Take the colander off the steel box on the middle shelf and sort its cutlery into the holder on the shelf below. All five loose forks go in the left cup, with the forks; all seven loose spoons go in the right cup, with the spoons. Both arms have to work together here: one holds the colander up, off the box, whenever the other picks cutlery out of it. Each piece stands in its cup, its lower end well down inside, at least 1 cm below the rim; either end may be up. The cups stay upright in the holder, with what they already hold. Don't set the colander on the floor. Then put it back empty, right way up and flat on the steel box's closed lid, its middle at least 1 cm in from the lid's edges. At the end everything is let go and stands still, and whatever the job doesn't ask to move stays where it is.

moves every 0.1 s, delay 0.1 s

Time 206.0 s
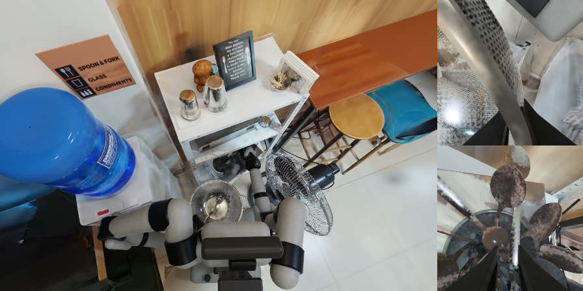C569 R534806376477574563573470561018e553745261 L472806265519591536426537444011e411695251

R498509518
R498507517501500499500
R498505514
R499503512
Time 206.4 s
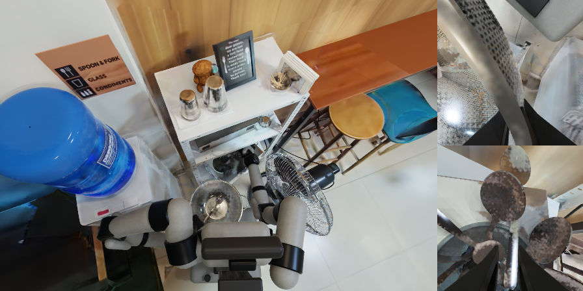C569 R532811381477574564573469561018e551742268 L472806265519591536426537444011e411695251

R500500507
R500498504
R501498502
R501499502
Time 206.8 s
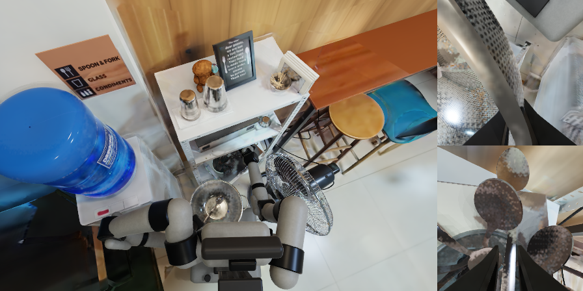C569 R532812383477574564573469561018e550741271 L472806265519591536426537444011e411695251

R501499502
R501499502
R501499501
hold
hold
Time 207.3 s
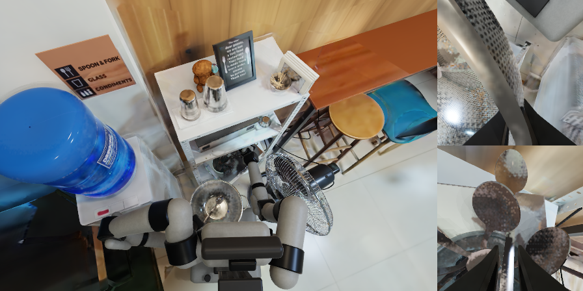C569 R532812384478573564573469561018e550740272 L472806265519591536426537444011e411695251

R500502502
R499504503
R499504505
R498503506
R499502505
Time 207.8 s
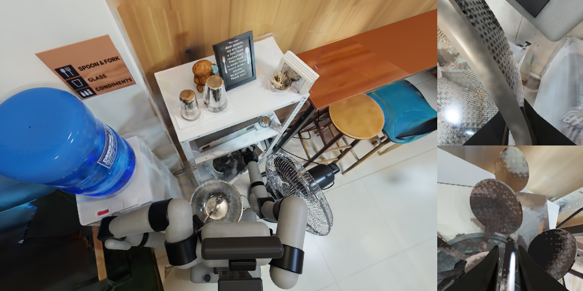C569 R532814385478573564573469561018e549739274 L472806265519591536426537444011e411695251

R499502504
R499502503
R500501502
R500500502501499499481
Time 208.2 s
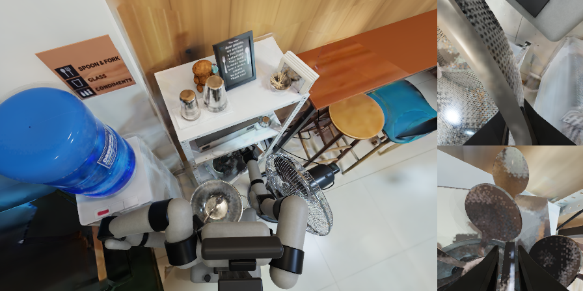C569 R531815386478573564573469561018e549738277 L472806265519591536426537444011e411695251

R500500501501499499481
R501500500500500499491
R501500500500500499491
R500500500500500499491
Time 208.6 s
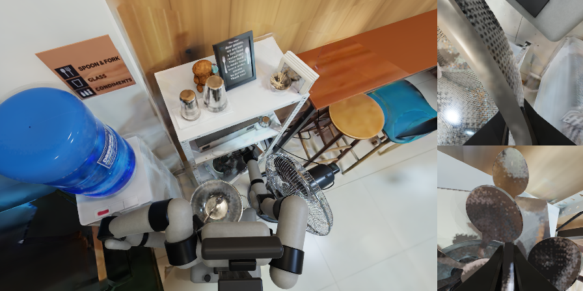C569 R531815386478573565573468561009e549737277 L472806265519591536426537444011e411695251

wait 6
R500499500
R500499500502500501491
R501499500
R500497501503500502491
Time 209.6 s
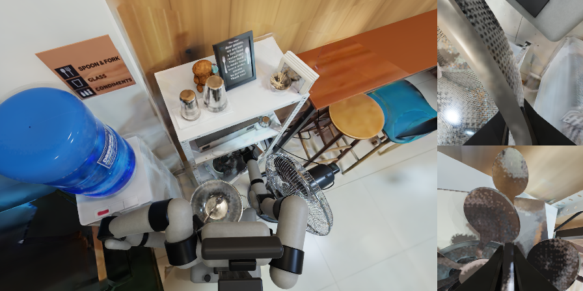C569 R531814387478572566572467561009e548737277 L472806265519591536426537444011e411695251

R500496500503500502491
R500498499502500503491
R500498498502500503491
R501497499502500502491
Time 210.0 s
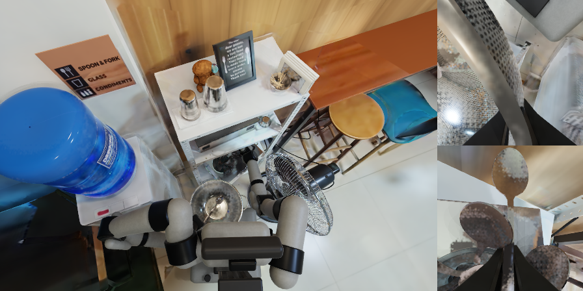C569 R530812388476569568573466560009e548738276 L472806265519591536426537444011e411695251

hold
R500502498
R500502498
R500502497
